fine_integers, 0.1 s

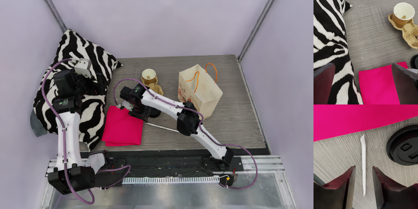R 246 93 75, 2 8 -100, 95 -30 0, 26. L 330 310 309, 89 -24 -39, -25 -97 0, 86. Camera -170 9 952, 50 2 -87, -1 -100 -3
24628,9273,7500,-24882,-18270,-1044,2598,32951,31037,30948,24857,-3189,16426,8642

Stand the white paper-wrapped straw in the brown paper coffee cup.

24477,8848,6365,-25158,-18455,-489,2557,32952,31037,30947,24857,-3189,16426,8720
